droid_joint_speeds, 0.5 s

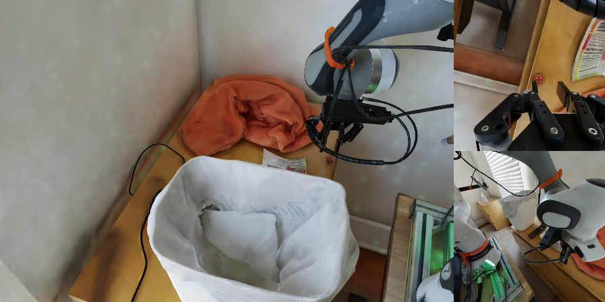R joints -15 15 -28 -141 21 146 10, 326 -309 48, -2 13 -99, 95 31 2, 37. Camera 289 441 744, 29 -64 -71, -91 -41 0

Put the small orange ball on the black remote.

[0.01, 0.00, 0.00, 0.00, 0.01, 0.00, 0.00, 0.58]
